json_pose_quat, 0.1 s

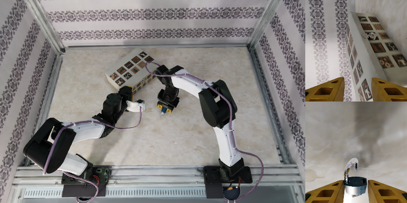R 310 -46 32, -16 18 -97, -45 -89 -9, 23. L 353 115 131, 88 -34 -32, -32 4 -94, 26. Camera -163 -4 953, 49 2 -87, 0 -100 -2
{"right": {"position": [0.310, -0.046, 0.032], "rotation": [0.069, -0.967, 0.224, 0.097], "gripper": 0.023}, "left": {"position": [0.353, 0.115, 0.131], "rotation": [0.311, -0.486, 0.651, -0.494], "gripper": 0.026}}

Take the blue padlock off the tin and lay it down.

{"right": {"position": [0.301, -0.060, 0.026], "rotation": [0.030, -0.957, 0.251, 0.144], "gripper": 0.000}, "left": {"rotation": [0.311, -0.486, 0.651, -0.493]}}
